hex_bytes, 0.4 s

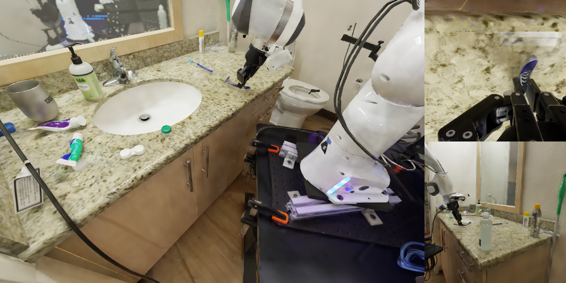R 135 336 666, -23 95 21, -67 0 -74, 12. Camera 369, 3 71 70, 100 -4 0

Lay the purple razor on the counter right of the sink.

8237FA8518067FD7F8FF8
